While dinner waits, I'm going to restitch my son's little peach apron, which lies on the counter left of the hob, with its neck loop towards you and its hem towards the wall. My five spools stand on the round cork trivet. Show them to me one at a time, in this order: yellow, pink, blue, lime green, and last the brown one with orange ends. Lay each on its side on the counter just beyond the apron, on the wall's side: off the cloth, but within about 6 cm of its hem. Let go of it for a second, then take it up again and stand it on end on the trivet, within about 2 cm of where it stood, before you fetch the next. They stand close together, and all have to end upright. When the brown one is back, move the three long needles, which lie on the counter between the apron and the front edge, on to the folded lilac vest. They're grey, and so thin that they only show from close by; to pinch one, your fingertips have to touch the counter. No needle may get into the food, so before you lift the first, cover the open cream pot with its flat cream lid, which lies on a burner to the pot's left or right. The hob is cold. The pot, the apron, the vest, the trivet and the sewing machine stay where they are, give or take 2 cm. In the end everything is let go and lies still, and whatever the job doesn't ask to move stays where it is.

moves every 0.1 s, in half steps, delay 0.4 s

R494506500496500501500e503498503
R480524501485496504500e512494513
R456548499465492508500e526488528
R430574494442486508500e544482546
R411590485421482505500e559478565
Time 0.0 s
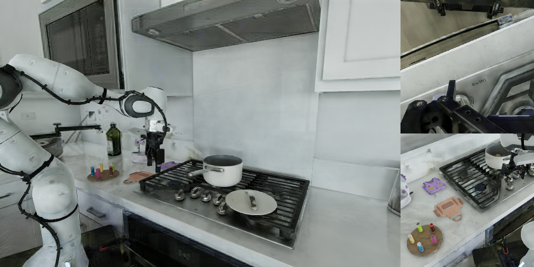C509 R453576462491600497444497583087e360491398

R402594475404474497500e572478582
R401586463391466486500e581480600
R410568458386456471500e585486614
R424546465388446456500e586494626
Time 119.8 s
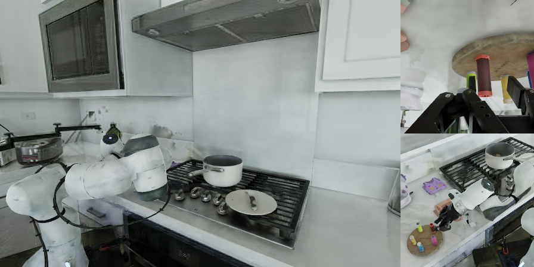C509 R369601543466567566410499456042e462553409

R499510521499508498500
R501506520499506498500
R503504518501506498500
R503504518501506498500
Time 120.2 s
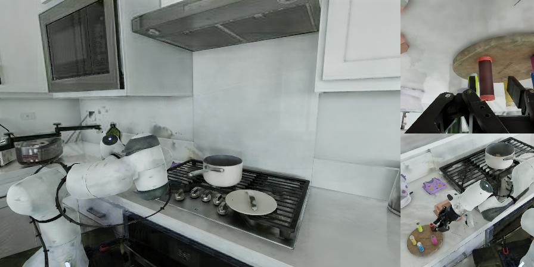C509 R369603544467567567410499456042e462553411

R502504516501506498500
R500504515
R499502511
R500502506
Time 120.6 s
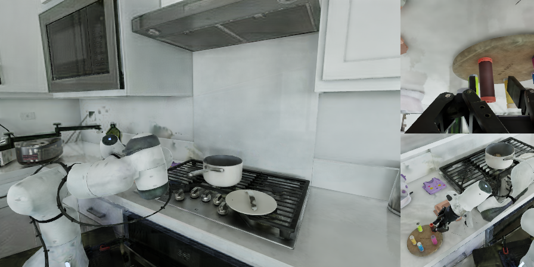C509 R369603545468567567410500457042e462553412

hold
hold
hold
hold
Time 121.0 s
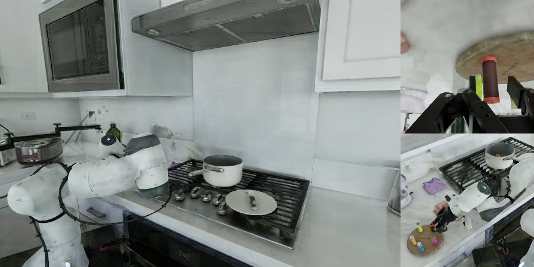C509 R369604547470567568409501459042e462553414

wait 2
R501498498500500500460
R501498498500500500460
R501500498500500500462
R501500498500500500472
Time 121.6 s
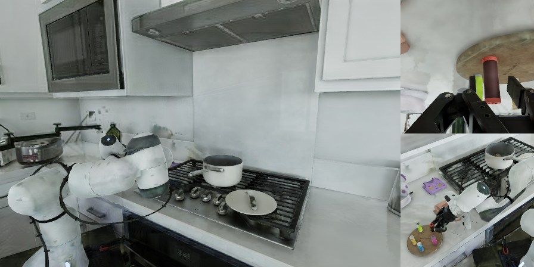C509 R369604547470567568409500459042e462553414

R501500498500500500480
R499500498500500500482
R499500496500500500482
R497500497500500500482
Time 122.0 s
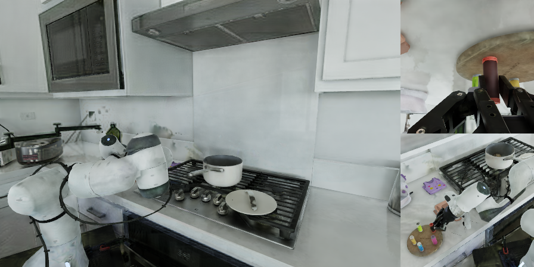C509 R369604547470567568409500459019e462553414

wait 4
R502490499
R502480501499500496490
R521460507500500484490
R539446512499500473490
R565454518497498459490
R585474524495498450490
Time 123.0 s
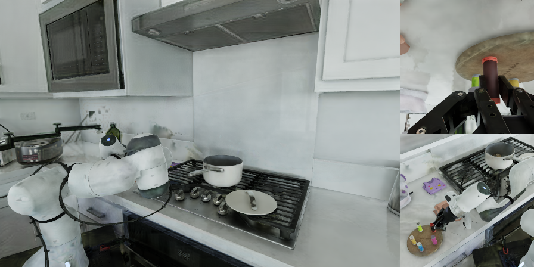C509 R369603547470567568409501459019e462553414

R574490521494498456490
R580502526495498452490
R583506529494496448490
R592508533494496441490
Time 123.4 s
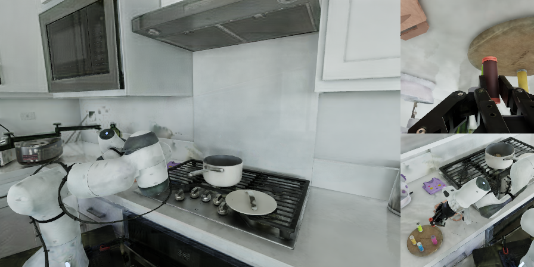C509 R376596549480569569409513460019e461549413

R595504536495498437490
R593502539497498435490
R588500540498498432490
R581498540498496430490
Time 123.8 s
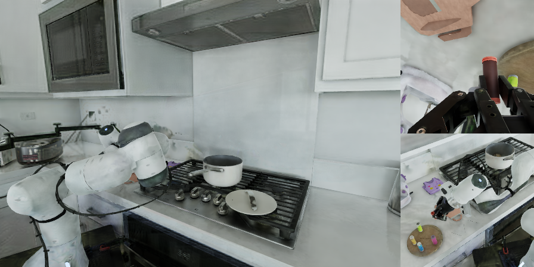C509 R387598552494573568414531459019e458541412

R576498542498496430490
R571498541484494442490
R571500539470494452490
R568500537457496462490
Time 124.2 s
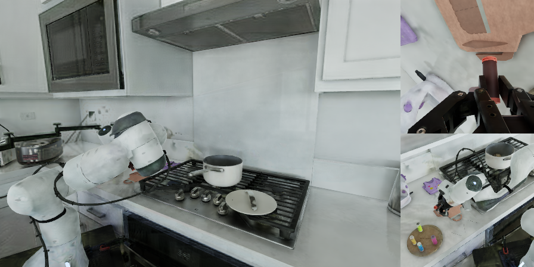C509 R400600555515573567427554459019e455532414

R566500536450496468490
R558498536445496473490
R553498535444496476490
R549496534444496476490
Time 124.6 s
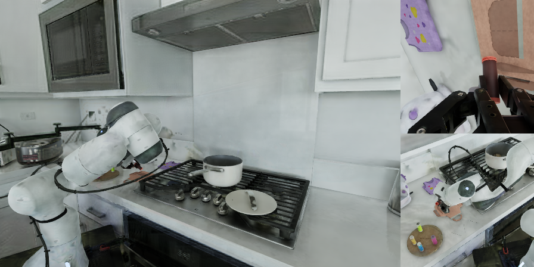C509 R410602557531574560442565451019e450525420

R544496534444496478490
R541494530442498478490
R539494529442498478490
R536492525442498478490
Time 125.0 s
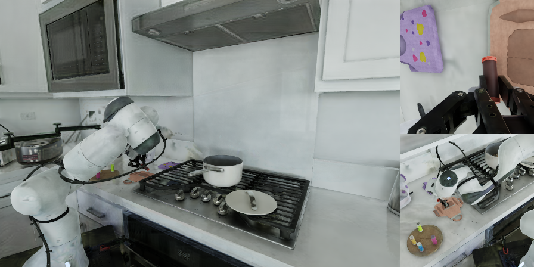C509 R419604560539584539449555434019e445521430

R532490525443496480490
R529490523446496484490
R527488522448496485490
R522492521451498488490
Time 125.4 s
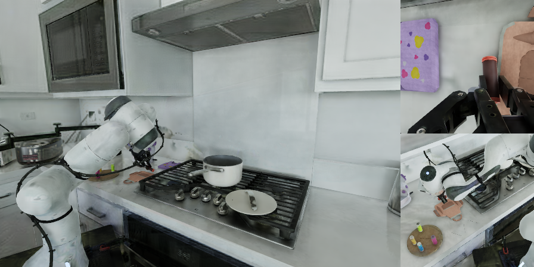C509 R425607562547587515454539420019e440520444

R517496518454498490490
R509504516457498493490
R502510516460500496490
R495512514469500502490
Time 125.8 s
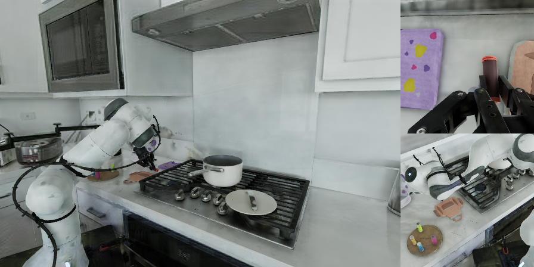C509 R431608563556582494458523412019e432523457

R491514513474500505490
R491514511479500506490
R492512508481500505490
R490512509485500506490
